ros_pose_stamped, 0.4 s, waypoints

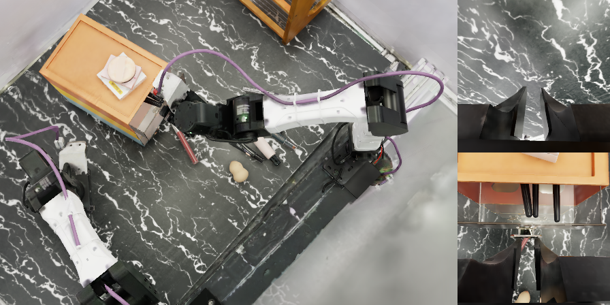R 353 -24 181, 80 18 -58, 24 -97 3, 20. L 368 271 90, 12 -10 -99, -65 -76 0, 20. Camera 46 119 1264, 14 -15 -98, -71 -70 0
right_pose: {position: {x: 0.3531, y: -0.0244, z: 0.1807}, orientation: {x: -0.881, y: -0.112, z: -0.457, w: 0.043}}
right_gripper: {position: 0.0197}
left_pose: {position: {x: 0.3676, y: 0.2713, z: 0.0897}, orientation: {x: 0.936, y: -0.343, z: 0.073, w: 0.027}}
left_gripper: {position: 0.0195}

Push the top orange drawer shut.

right_pose: {position: {x: 0.3862, y: -0.0109, z: 0.1900}, orientation: {x: -0.872, y: -0.106, z: -0.474, w: 0.055}}
right_gripper: {position: 0.0185}
left_pose: {position: {x: 0.3677, y: 0.2713, z: 0.0897}, orientation: {x: 0.936, y: -0.343, z: 0.073, w: 0.026}}
left_gripper: {position: 0.0190}
